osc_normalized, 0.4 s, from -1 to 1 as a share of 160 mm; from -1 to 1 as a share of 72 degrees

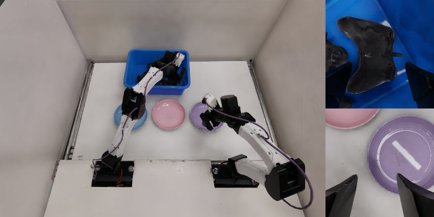R 240 -171 123, 47 52 -71, 74 -67 0, 64. L 554 3 78, 57 -37 -74, -54 -84 0, 94. Camera -175 39 967, 49 2 -87, 3 -100 -1

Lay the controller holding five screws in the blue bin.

[0.000, 0.000, 0.000, 0.000, 0.000, 0.000, -0.37, 0.007, 0.011, 0.005, 0.000, -0.001, 0.009, -0.99]
